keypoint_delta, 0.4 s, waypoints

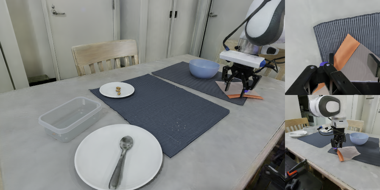R 401 305 636, 1 100 1, -64 -1 77, 60. Camera 324, 3 47 88, 100 -5 0

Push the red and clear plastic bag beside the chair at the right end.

R548507547497500503501500494
